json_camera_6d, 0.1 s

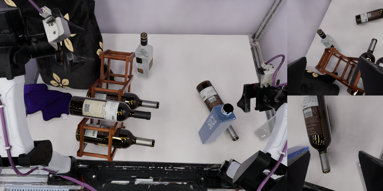R 407 22 874, -22 -21 95, 97 -15 19, 84. L -166 -147 653, 90 -24 37, 31 94 -13, 84. Camera 981, -2 -45 -89
{"right": {"position": [0.407, 0.022, 0.874], "rotation": [-0.100, -0.966, -0.240, 0.970, -0.149, 0.194], "gripper": 0.084}, "left": {"position": [-0.166, -0.147, 0.653], "rotation": [0.316, -0.232, -0.920, 0.310, 0.942, -0.131], "gripper": 0.084}}

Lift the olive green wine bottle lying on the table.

{"right": {"position": [0.383, 0.040, 0.911], "rotation": [-0.162, -0.966, -0.201, 0.924, -0.220, 0.313], "gripper": 0.084}, "left": {"position": [-0.166, -0.147, 0.653], "rotation": [0.316, -0.231, -0.920, 0.309, 0.942, -0.130], "gripper": 0.084}}
